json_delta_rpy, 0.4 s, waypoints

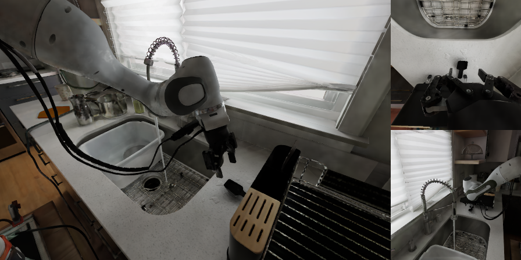R 569 -307 85, 1 -36 -93, 100 3 0, 75. Camera 207 -498 479, 64 57 -52, 66 -76 -2

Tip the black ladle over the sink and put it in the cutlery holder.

{"arm": {"position": {"x": -2.0, "y": -3.0, "z": -1.3}, "rotation": {"roll": 0.0, "pitch": -0.1, "yaw": -0.5}}}
